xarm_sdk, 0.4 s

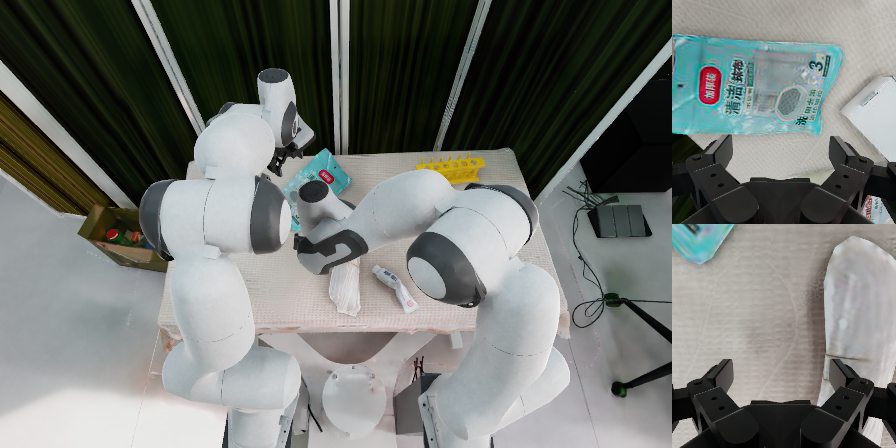R 393 126 49, 0 1 -100, 2 -100 -1, 85. L 625 227 176, 0 0 -100, -80 61 0, 85. Camera -98 43 1098, 49 3 -87, 5 -100 -1
right.set_servo_cartesian([393.2, 126.2, 49.4, -179.6, 0.1, 1.3])
right.set_gripper_position(850)
left.set_servo_cartesian([624.5, 227.0, 175.6, 179.9, -0.1, -127.3])
left.set_gripper_position(850)

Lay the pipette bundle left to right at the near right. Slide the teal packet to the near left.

right.set_servo_cartesian([381.6, 68.7, 56.6, -180.2, 0.1, 0.7])
left.set_servo_cartesian([624.8, 226.9, 175.6, 179.9, 0.0, -127.4])
